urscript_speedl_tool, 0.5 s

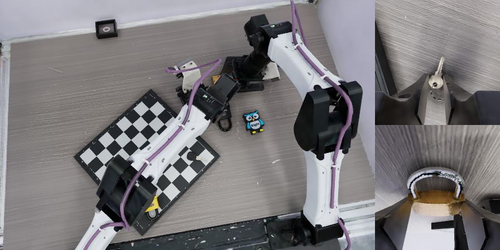R 131 738 345, -25 97 -6, 17 -2 -99, 66. L 9 736 278, -35 73 58, 87 1 50, 18. Camera 755, 0 96 27, 100 0 0

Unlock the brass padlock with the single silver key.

speedl(in_tool([-0.057, -0.013, -0.037, 0.01, 0.04, -0.17]), a=5) # right
rq_move(180) # right
speedl(in_tool([0.037, -0.009, -0.061, -0.11, 0.06, 0.12]), a=5) # left
rq_move(255) # left
